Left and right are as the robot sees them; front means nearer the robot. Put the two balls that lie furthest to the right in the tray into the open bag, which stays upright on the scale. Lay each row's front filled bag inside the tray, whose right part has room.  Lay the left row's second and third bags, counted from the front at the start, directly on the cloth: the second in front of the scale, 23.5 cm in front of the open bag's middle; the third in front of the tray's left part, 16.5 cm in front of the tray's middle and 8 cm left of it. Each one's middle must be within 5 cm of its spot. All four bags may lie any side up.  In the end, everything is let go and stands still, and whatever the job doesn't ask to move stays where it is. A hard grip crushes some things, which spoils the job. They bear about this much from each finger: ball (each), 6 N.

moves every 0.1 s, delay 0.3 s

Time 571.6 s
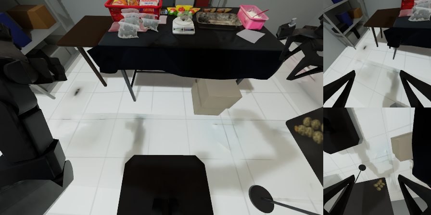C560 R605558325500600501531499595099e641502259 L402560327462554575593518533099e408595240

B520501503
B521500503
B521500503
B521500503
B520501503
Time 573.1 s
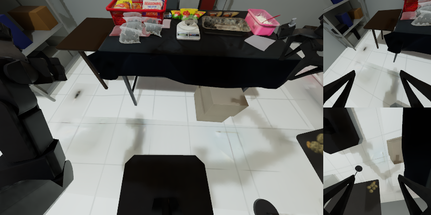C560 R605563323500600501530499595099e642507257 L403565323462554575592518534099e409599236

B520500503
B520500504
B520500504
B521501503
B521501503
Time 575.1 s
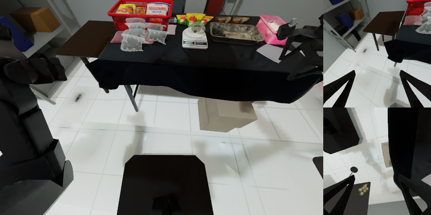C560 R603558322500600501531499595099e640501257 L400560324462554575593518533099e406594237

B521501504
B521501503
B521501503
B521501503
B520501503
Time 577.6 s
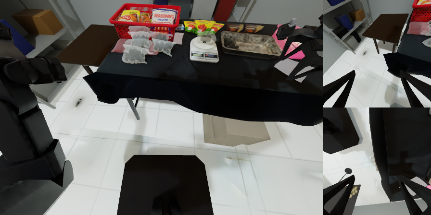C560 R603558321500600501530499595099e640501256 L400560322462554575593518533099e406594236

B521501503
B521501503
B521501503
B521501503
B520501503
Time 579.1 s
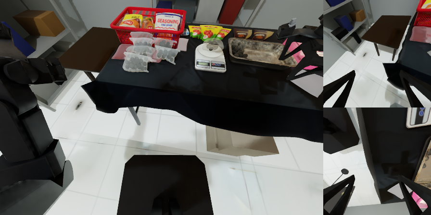C560 R602557323500600501531499595099e639501257 L400559325462554575593518533099e405593238

B520501503
B521500503
B521500504
B521500504
B521501503
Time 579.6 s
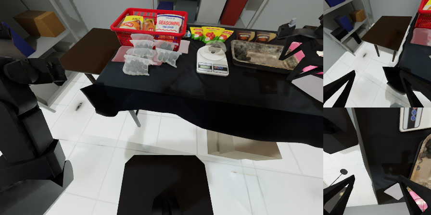C560 R603558323500600501530499596099e640501258 L400560323462554575592518534099e406594236

B520501503
B520501503
B520501503
B520501503
B521501503
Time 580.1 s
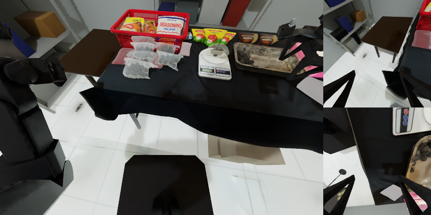C559 R604557318500600501530499595099e641500252 L402559319462554575592518533099e407593232

B521501503
B521500504
B521500504
B521500503
B520501503
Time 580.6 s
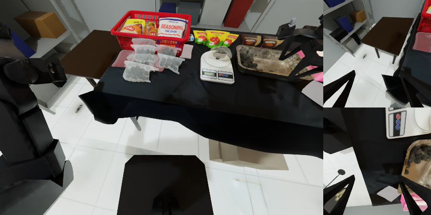C559 R603557324500600501530499595099e639500259 L400559325462554575592518533099e406593238

B520501503
B520501503
B520501503
B521501503
B521501503
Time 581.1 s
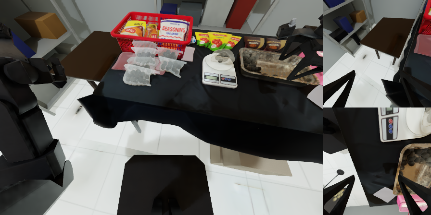C559 R602558324500600501530499595099e639502258 L400560324462554575592518534099e406594237

B521501503
B521500503
B520500504
B520500503
B520501503
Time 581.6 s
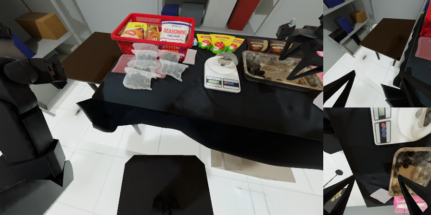C559 R603556324500600501530499595099e640499258 L400558324462554575592518534099e406592238

B520501503
B521501503
B521501503
B521501503
B521501503
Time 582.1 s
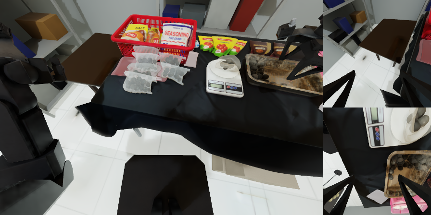C559 R603558324500600501530499595099e639501259 L400560326462554575593518533099e405594239

B521500503
B520500504
B520500504
B520501503
B520501503
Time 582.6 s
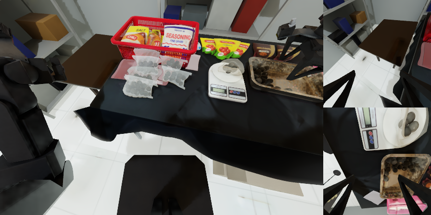C560 R603560320500600501531499595099e639503254 L400562323463554575593518533099e405596236

B521501503
B521501503
B521501503
B521500503
B521500503
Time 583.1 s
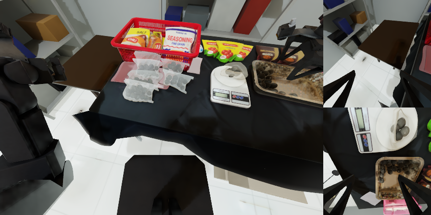C559 R602557323500600501530499595099e639500257 L399559323462554575592518534099e405593236

B520500503
B520501503
B520501503
B521501504
B521501504
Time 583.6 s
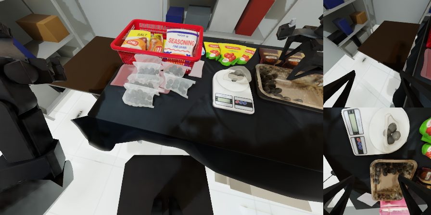C559 R606558319500600501531499595099e642501253 L403560321463554575593518533099e408594234

B521501503
B516501502
B511500501
B506500501
hold
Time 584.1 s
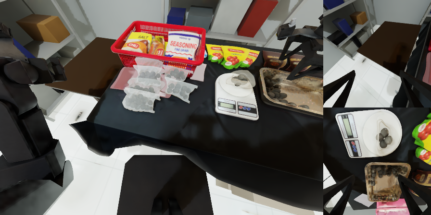C560 R602556323500600501530499596099e639499258 L399558323462554575592518534099e406592236

hold
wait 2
R512507494
R524514488
R531517485
R536518483499504501460
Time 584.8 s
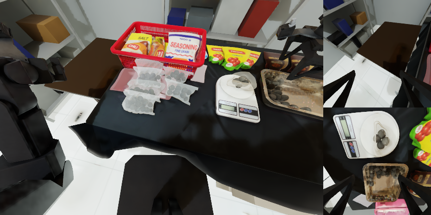C559 R602558321500600502528498596099e639501254 L399560322462554575592518533099e405594235

R535517483499503501460e506499479
R533517484499504500460e505498481
R536513485500504499476
R533512486502502500492
R533514485501503500500
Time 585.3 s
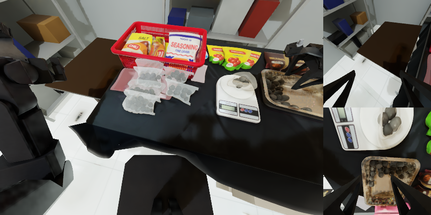C559 R616569313500600498528502596049e642503247 L399560322462554575592518533099e405594235

R533515483500503501500
R533516484500503500500
R531514485500504500500
R521509489500503501500
R517506492
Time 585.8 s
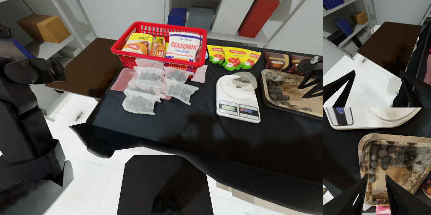C559 R630575307500600501527499596041e644505241 L399560322462554575592518533099e405594235

R517506492
R518507490
R517507490500503500500
R514505493
R511503493
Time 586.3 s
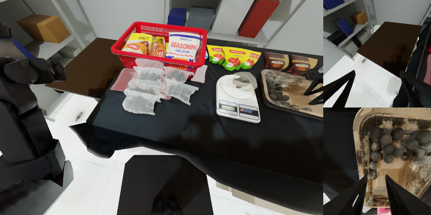C559 R637579303500600500528500596041e645506237 L399560322462554575592518533099e405594235

R511503493
R512504493
R512504493
R510502494
R507501495
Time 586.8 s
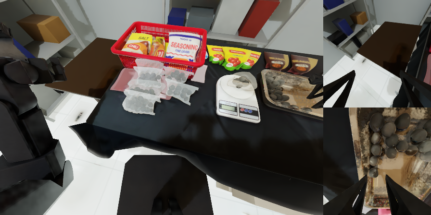C559 R640581302500600501528499596041e645507236 L399560322462554575592518533099e405594235

R506500496
R505500496
R505500496
R505500496
R504501497
R502500499
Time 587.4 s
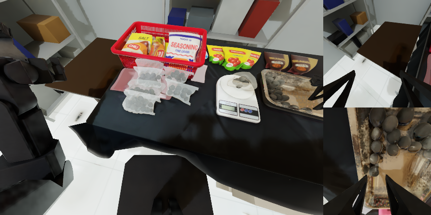C559 R642582301500600501529500596041e645507235 L399560322462554575592518533099e405594235

R501500499
hold
R502507498
R503514497
R501511496
R500509497
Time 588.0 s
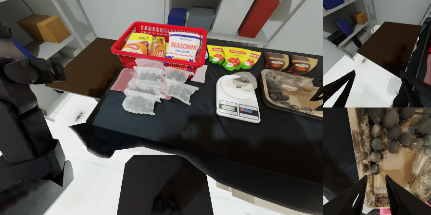C559 R643582300500600501530499595041e645507234 L399560322462554575592518533099e405594235

R498510500
R498512499
R497507499
R497506501
R497507504
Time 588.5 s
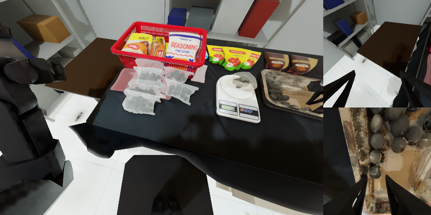C559 R645588299500600501531499595041e645508235 L399560322462554575592518533099e405594235

R497509504
R498509505
R497508506
R496505505
R496502504
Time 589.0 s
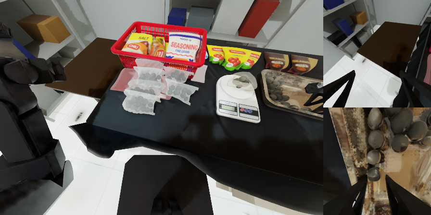C559 R645590300499600502531499595041e645508236 L399560322462554575592518533099e405594235

R496502503
R496502503
R496502503
R497502502
R498501501
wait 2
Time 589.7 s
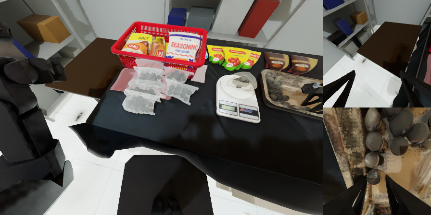C559 R645591301499600501531499595041e645508237 L399560322462554575592518533099e405594235

R499500501500500500486
R499500501500500500486
R499500500500500500492
hold
hold
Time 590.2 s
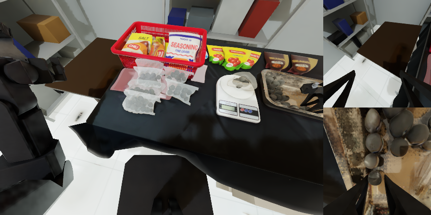C559 R644591301500600501530499595027e645508238 L399560322462554575592518533099e405594235

hold
R498479506
R497458512
R489458522503500499500
R480471524504500499500
R474483517501497500500
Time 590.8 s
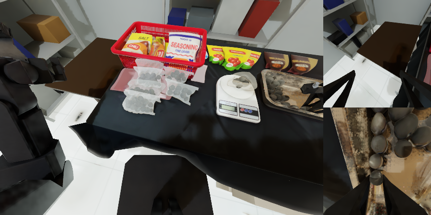C559 R643586300499600496530504595027e645508238 L399560322462554575592518533099e405594235

R468487515501496500500
R465488517502496499500
R462490515501495500500
R462490515501496500500
R463490515501496500500
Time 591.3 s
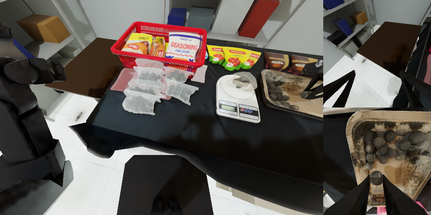C559 R632576309500600500531501595027e643505243 L399560322462554575592518533099e405594235

R463490514501495500500
R463491515501496500500
R462492515501496500500
R463492514501496500500
R462493514501496500500
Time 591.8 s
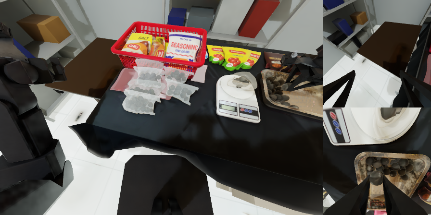C559 R615574316499600499528501596027e640503252 L399560322462554575592518533099e405594235

R462493514501497500500
R462494513
R463495513
R464496512e483488524
R466497511e483488523
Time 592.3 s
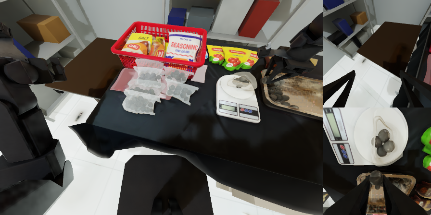C559 R597572324499600499526501596027e635501263 L399560322462554575592518533099e405594235

R477495507
R482499506
R484501506
R482503505
R484503504
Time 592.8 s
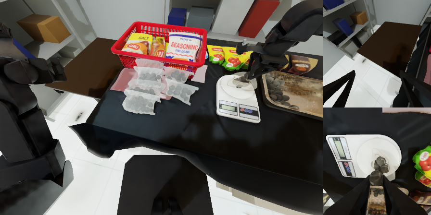C559 R585572329500600499526501597027e629498273 L399560322462554575592518533099e405594235

R488504502
R492506500
R496507500
R498509499
R498508499
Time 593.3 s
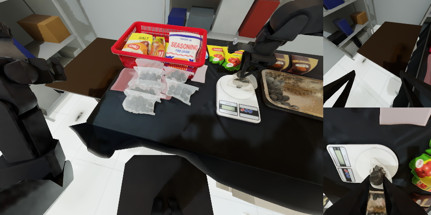C559 R580573331500600500525500597027e626498277 L399560322462554575592518533099e405594235

R498507500
R498504500
R498502500
hold
hold
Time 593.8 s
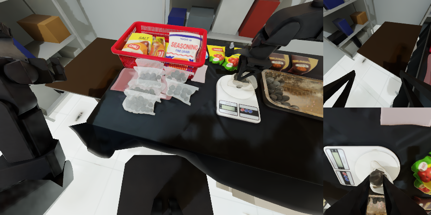C559 R579576331499600499525501597027e626499278 L399560322462554575592518533099e405594235

R499501500501499500513
R499501500501499500513
R498500499500500500509
hold
hold
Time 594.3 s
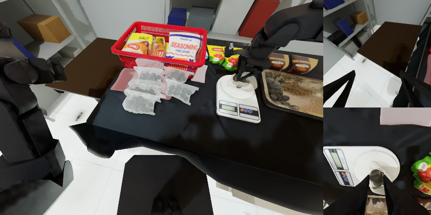C559 R579577331500600500525500597038e626499278 L399560322462554575592518533099e405594235

hold
hold
R509487496
R519474493
R531479491
R541488491503503500500
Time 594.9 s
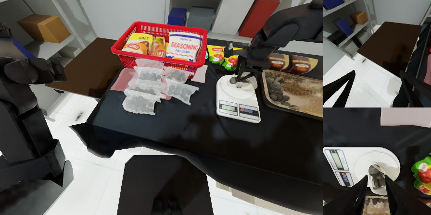C559 R579577330500600499524501597039e626499277 L399560322462554575592518533099e405594235

R539499489501503500500
R536501488
R538502489
R537501489501504500500
R539502489501505499500
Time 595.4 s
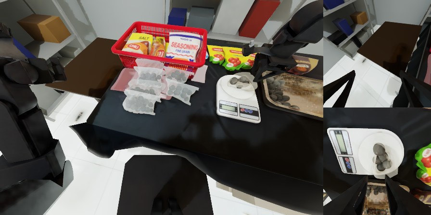C559 R591572324499600499521501598039e633499266 L399560322462554575592518533099e405594235

R540504488501505499500
R538504489501505500500
R540505487501506500500
R540507485501506500500
R537507485501506500500
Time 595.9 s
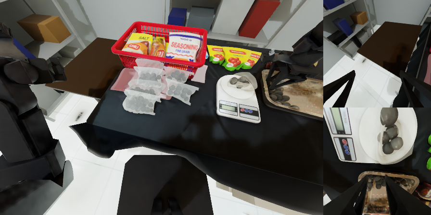C559 R604574318500600499521501598039e638501257 L399560322462554575592518533099e405594235

R537508485500506500500
R535510484500505500500
R534511484500506500500
R525507488500506500500
R521505491500505500500
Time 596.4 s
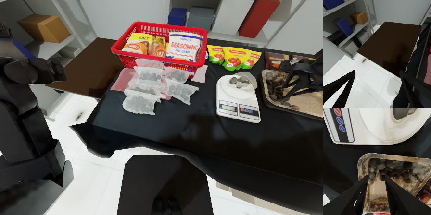C559 R618577311500600500524500597039e642503247 L399560322462554575592518533099e405594235

R520505492500503500500
R522506490500504499500
R521506491500505499500
R517504492500504500500
R516504493500504500500
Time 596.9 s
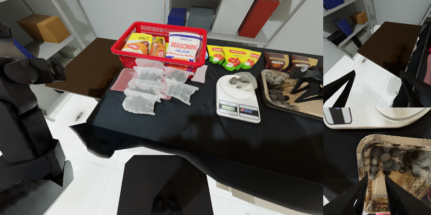C559 R627580306500600500526500597039e644505242 L399560322462554575592518533099e405594235

R516504493500504500500
R515504493499504500500
R516504493500504500500
R514503494500504500500
R512502494500504499500
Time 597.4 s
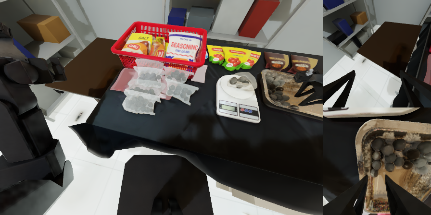C559 R630581305500600500527500596039e644505239 L399560322462554575592518533099e405594235

R509502496500504500500
R507502496
R507501496
R507501496
R507501497
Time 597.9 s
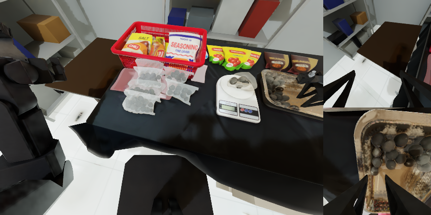C559 R632582304500600501527500596039e644506238 L399560322462554575592518533099e405594235

R504501498
R502501499
hold
hold
R501508499
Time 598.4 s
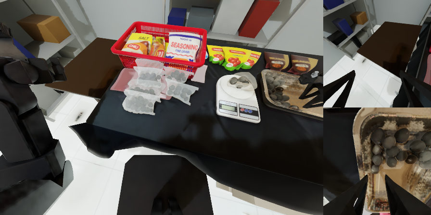C559 R634582303499600501530500595039e645506237 L399560322462554575592518533099e405594235

R501514499
R502511498
R500509500
R500510502
R499511501
R499506502
